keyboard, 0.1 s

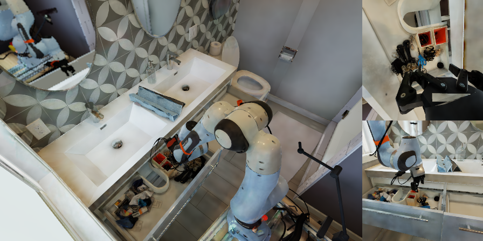R -15 1114 694, -20 96 18, -58 -27 77, 84. Camera 1043, 0 76 65, 100 0 0

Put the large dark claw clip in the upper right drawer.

> a1 f5 w2
